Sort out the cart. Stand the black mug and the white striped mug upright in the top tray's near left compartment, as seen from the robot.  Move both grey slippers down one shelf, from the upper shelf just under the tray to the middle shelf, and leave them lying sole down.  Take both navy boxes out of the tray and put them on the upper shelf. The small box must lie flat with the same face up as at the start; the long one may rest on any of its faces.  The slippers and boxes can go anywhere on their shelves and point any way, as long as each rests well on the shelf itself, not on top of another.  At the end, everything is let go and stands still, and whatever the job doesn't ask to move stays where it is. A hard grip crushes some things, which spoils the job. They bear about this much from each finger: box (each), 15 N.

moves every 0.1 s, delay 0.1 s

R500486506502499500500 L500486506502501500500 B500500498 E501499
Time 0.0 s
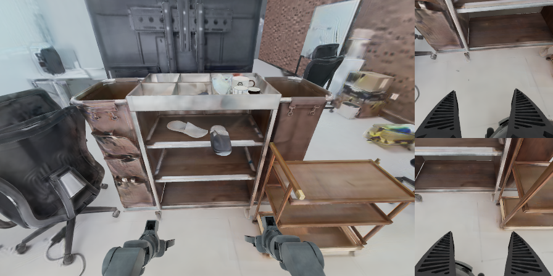C535 R557715348501586551600500499119e546610228 L440717346498587550600502500119e429610228 E500533

R499473512504497501500 L501473513504503499500
R498460517506495502495 L501459518507505498493
R498453519508494502495 L501452521508506498493
R499449521508494502494 L499448522508506499493
R500449521508494501500 L499448523508505499500
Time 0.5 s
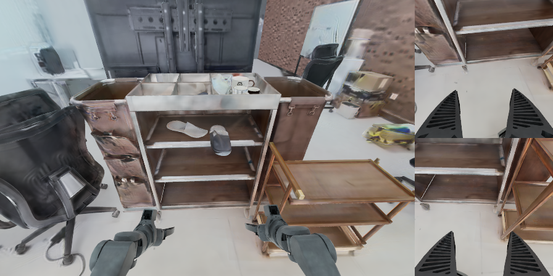C535 R557695357494580560600501507113e551611227 L441697355505580560600499492111e425609226 E500533

R501447522508494501495 L499447524508505499494
R500448522508494502500 L500447523508506498500
R500448523509495502495 L500446525509506498494
R499445525509495502500 L499446525509506499500
R498446524508494502495 L500446525508506499494
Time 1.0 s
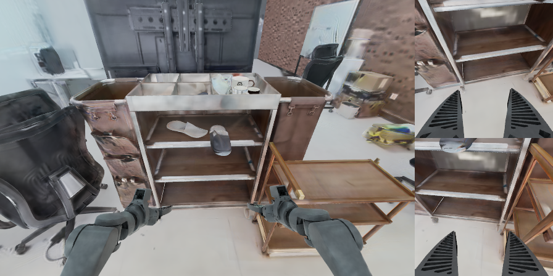C535 R557669368486570570599502517105e559611228 L442670368514570570598498482101e417607228 E500533

R499445525509494501500 L500445525509506499500
R500444525509494501495 L500444526509506499494
R499444524509494502500 L500444525509506498500
R499444523509494502495 L500444524509506498494
R498444521509494502500 L501444523509506499500
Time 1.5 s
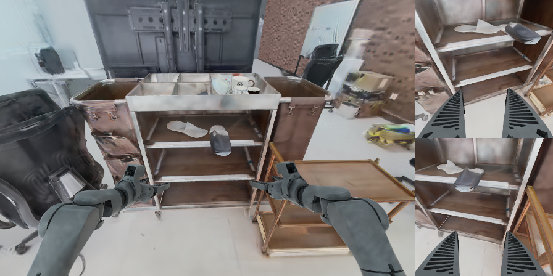C535 R557645379478559577596502526098e566611235 L442646379523560577596498472092e410604234 E500533

R499442520508494501495 L501442521508505499494
R499442519507494501500 L500442519507505499500
R499441517502496499495 L500442518503504500494
R499441516497498498500 L499442517498503502500
R500438514496498498495 L498438514496502503494
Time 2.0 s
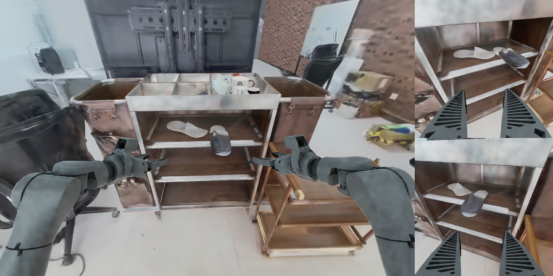C535 R555616388469554578593502536090e578606251 L443617388531554578593499464081e401598247 E500533

R506460511499500497500 L499459510
R511455510497500496500e566449539 L490455509496499504500e444434530
R512441511495500496500e568432549 L488441510495500505500e444417539
R513427513494500495500e567416555 L487426512494500505500e446398545
R514416514494500495493e559405558 L485415512493500506493e454387547
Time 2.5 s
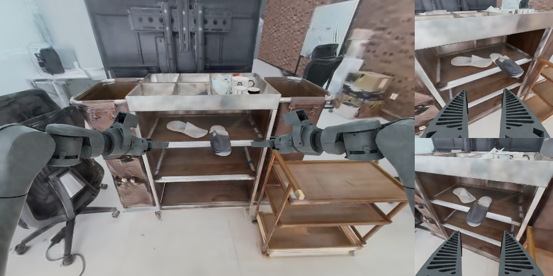C535 R552600391467558574592502540087e597589269 L448601392535557575591498460077e387578263 E500533

R519430513496502496493e547421540 L480428511495499505493e465403532
R523424515497503496500e537418538 L476420514496497505500e474403530
R522422517498502496500e524420537 L475416516497497505500e485406529
R518419520500502496500 L478413519498498504500e495411525
R510424516499500497494 L484415519499499503492
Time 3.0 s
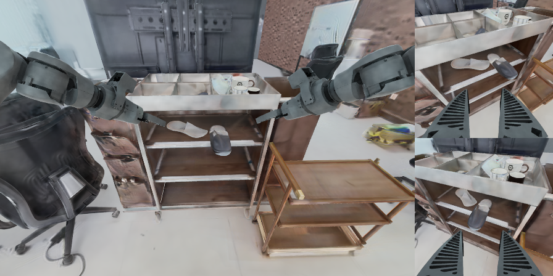C535 R555574395469568567591502541079e611557286 L446575395533568566590498457070e378541277 E500533

R507422515499499498494e506417519 L488417517500499503492
R506422513500500499494e505419509 L490421515501500502492e509418504
R505424512501500499500e500421504 L493424512501500501500e513420498
R503441509503500500500e499449501 L493441509503499501500e509448496
R503457507505501500500e499475499 L496456508505499500500e504475495
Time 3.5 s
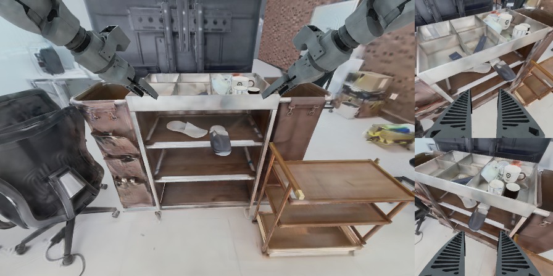C535 R557549399470572563591501542071e612529293 L443550399530572562590499457058e381511282 E500533

R500485502 L500482503
R499497501 L500497501
hold
B505501500
B510502500
B515503500
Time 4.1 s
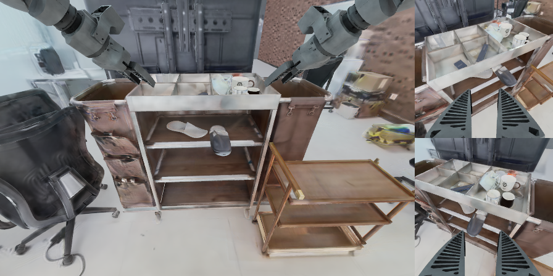C535 R560546401470571564591500542071e616524295 L446546400530571564591500458058e386506281 E500533

B519504500
B520505500
B521505500
B521506500
B521506500
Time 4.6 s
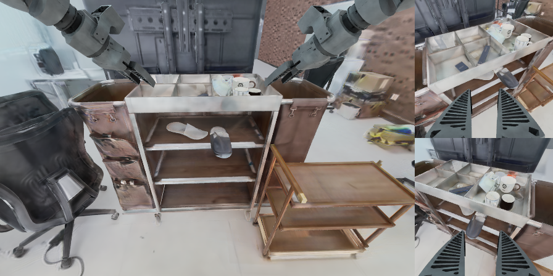C535 R560540401470571564591500542071e616518294 L446540400530570564590500457058e386500281 E500533

B521506500
B521506500
B521506500
B521506500
B521506500
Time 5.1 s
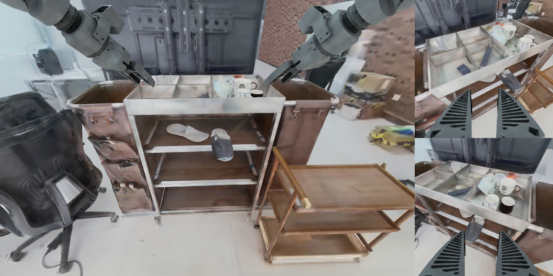C534 R560543404470571564590500543071e617521298 L446543402530570564591500458058e387503283 E500533

B522506500
B522506500
B522506500
B521506500
B521506500
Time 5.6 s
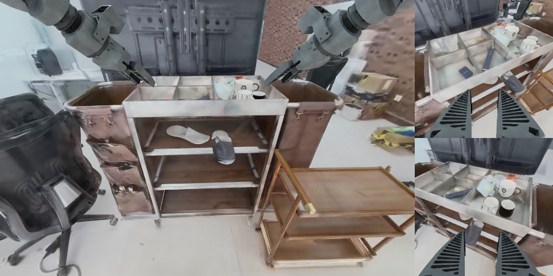C534 R559542403470571564590500543071e616520297 L445542401530570564591500458058e386503281 E500533

B521506500
B521506500
B521506500
B521506500
B521506500
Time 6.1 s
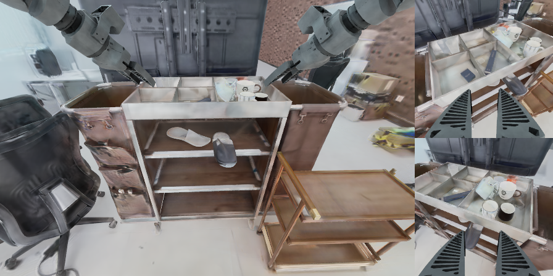C534 R557540400470571564590500543071e614518294 L443539398529570565591500459058e384500278 E500533

B521506500
B522506500
B522506500
B522506500
B521506500
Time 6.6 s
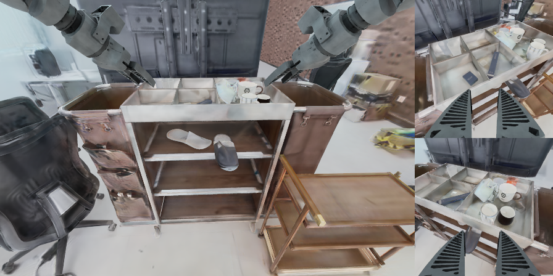C534 R558542404469571563590500544071e617520299 L445542401529570565591500459058e387503281 E500533

B521506500
B521506500
B521506500
B521506500
B521506500
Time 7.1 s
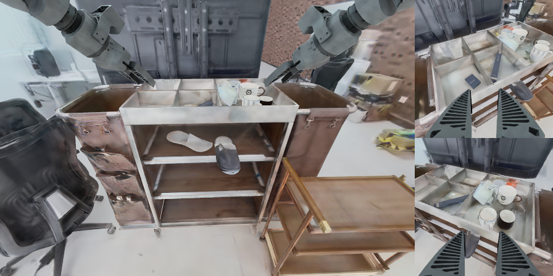C535 R558545402469571564590500544071e616523296 L444545399529570565591500459058e386506279 E500533

B521506500
B521506500
B521506500
B522505500
B522505500
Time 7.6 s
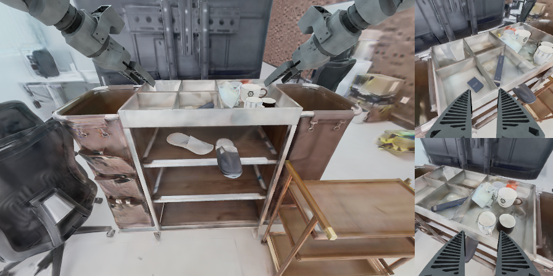C535 R560545401470571564590500543071e616523295 L446545400530570564591500458058e387505280 E500533

B522506500
B521506500
B521506500
B521506500
B521506500
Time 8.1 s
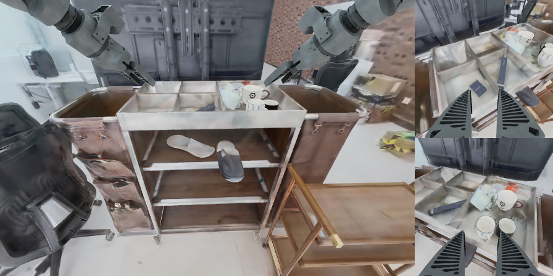C534 R559543405470571564591500542071e615521299 L445543404530570564591500458058e385503284 E500533

B521506500
B521506500
B521506500
B521506500
B522506500
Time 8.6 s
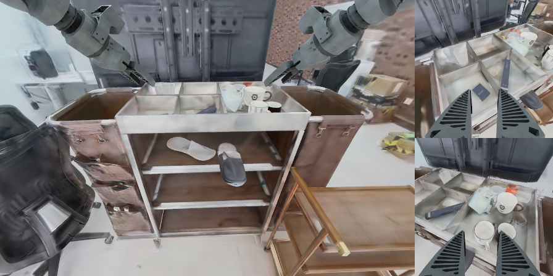C534 R560542403470571564590500543071e617520297 L446542401530570564591500458058e388502282 E500533

B522506500
B522506500
B521506500
B521506500
B521506500
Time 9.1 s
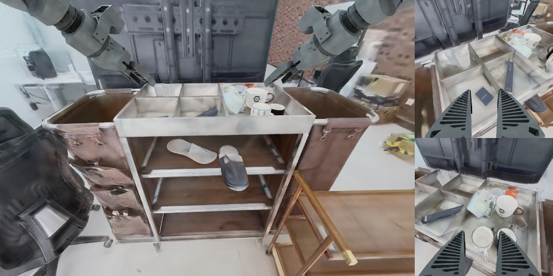C534 R561539400469571564590500544071e618517295 L447539398529570565591500459058e389500278 E500533

B521506500
B521506500
B521506500
B521506500
B521506500
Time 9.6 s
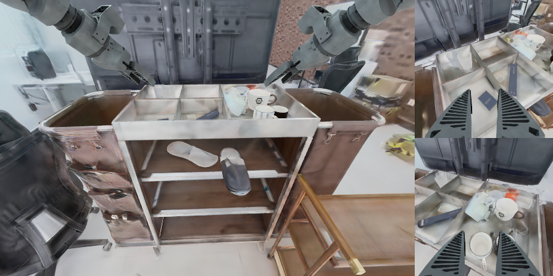C535 R556545403470571564590500543071e613523297 L442545402530570564591500458058e383505282 E500533

B522506500
B522506500
B522506500
B521506500
B521506500
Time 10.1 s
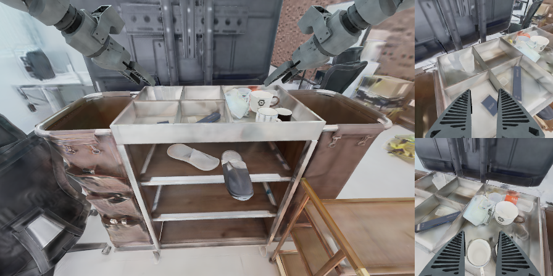C534 R560545403470571564590500543071e617523297 L446545401530570564591500458058e387506282 E500533

B521506500
B521506500
B521506500
B521506500
B521506500
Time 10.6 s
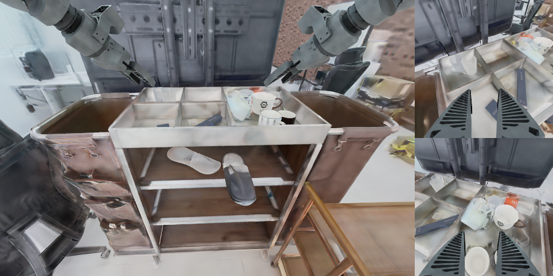C534 R562543407469571564590500543071e619521301 L448543405529570565591500459058e389504285 E500533

B522506500
B522506500
B522506500
B517505499
B511504499
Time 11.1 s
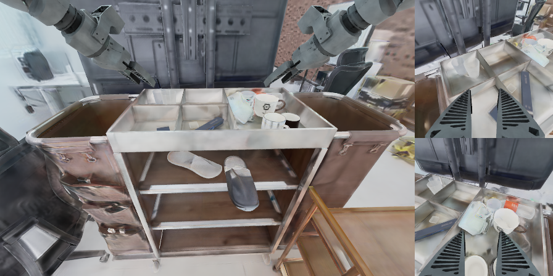C534 R559543402469571564590500543071e617521296 L445543400529570565591500459058e387504279 E500533

B507503500
hold
hold
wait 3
R498501499e501502500
R491504498501498501500e501506499
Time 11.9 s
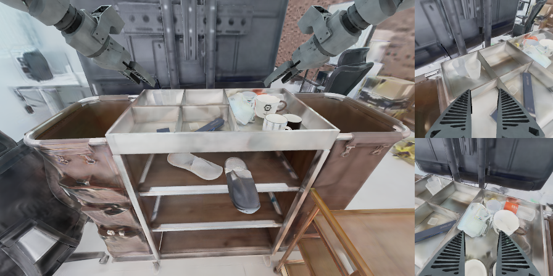C535 R561546401469571564590500544071e619524295 L447546398529570565591500459058e389506278 E500533

R480507496502496501500e502511499
R472513493503495501500e502517498
R464516489504495501500e503521497
R459521483503494501500e504525495
R455522477504493502500e504527494
